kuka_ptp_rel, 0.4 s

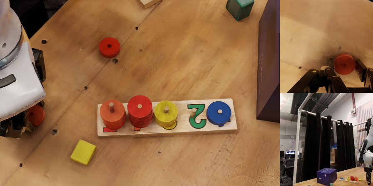R joints -5 14 -19 -134 7 147 -56, 473 -213 12, 0 0 -100, -45 89 0, 36. Camera 768 -289 581, -30 34 -89, 75 67 0

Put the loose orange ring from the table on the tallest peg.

PTP_REL {A1 0.63, A2 -3.65, A3 -0.85, A4 0.32, A5 -2.35, A6 -3.68, A7 1.72}
GRIP(0.2)
